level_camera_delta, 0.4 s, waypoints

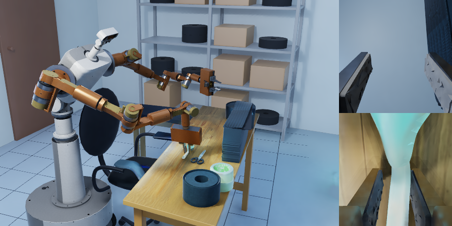R 95 854 1746, 7 98 20, 94 0 -34, 17. L 292 584 2064, 56 2 -83, -1 100 1, 36. Camera 875, 0 34 94, 100 0 0

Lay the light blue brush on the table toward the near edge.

R500505500499500500517 L500500500500500500499
